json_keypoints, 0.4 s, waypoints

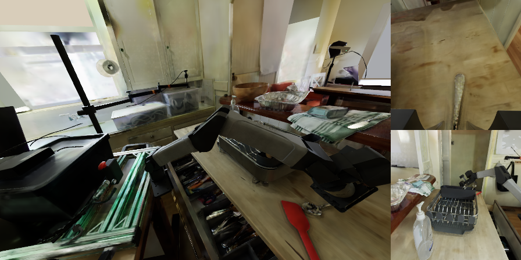R 462 -414 41, 76 -9 -64, -20 -97 -11, 31. Camera 3 -467 452, 37 82 -43, 89 -45 -11
{"arm": {"points": [370.6, -403.8, 118.9, 466.9, -389.2, 44.3, 456.5, -439.3, 38.7]}}

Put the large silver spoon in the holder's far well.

{"arm": {"points": [368.3, -401.2, 91.0, 464.9, -387.0, 16.6, 454.4, -437.2, 11.3]}}
